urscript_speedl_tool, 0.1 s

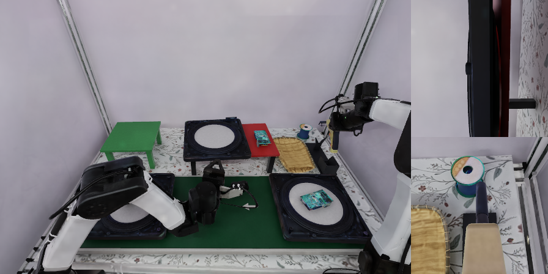R 505 486 697, 4 72 69, 100 1 -6, 21. L 28 531 513, 22 -1 97, -2 100 1, 64. Camera 667, -1 60 80, 100 2 0

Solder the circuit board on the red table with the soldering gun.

speedl(in_tool([0.036, -0.106, -0.083, 0.04, -0.10, -0.04]), a=5) # right
rq_move(255) # right
speedl(in_tool([0.000, 0.000, 0.000, 0.00, 0.00, 0.00]), a=5) # left
rq_move(68) # left
